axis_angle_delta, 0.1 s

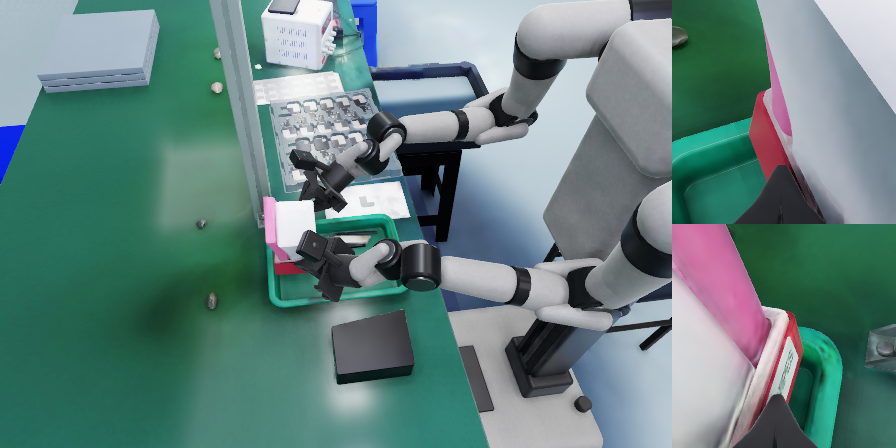R 507 -164 81, 77 32 -56, 26 -95 -19, 0. L 514 -33 82, 74 -50 -45, -44 -87 23, 0. Camera 512 477 834, -8 -62 -78, -99 13 0

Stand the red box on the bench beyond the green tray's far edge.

right position: 0.0 0.9 1.6; rotation: 0.41 -0.87 0.28 3.2
left position: -0.4 -1.0 1.3; rotation: -0.36 -0.74 -0.56 2.7
